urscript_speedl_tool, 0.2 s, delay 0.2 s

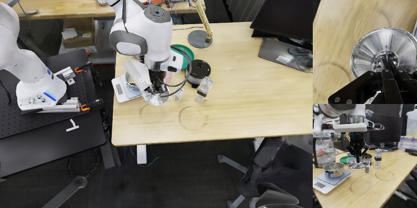R -2 629 378, -2 100 -8, -51 6 86, 4. Camera 760, 0 89 45, 100 0 0

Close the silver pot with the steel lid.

speedl(in_tool([0.010, 0.141, -0.031, 0.05, -0.01, -0.15]), a=5)
rq_move(255)
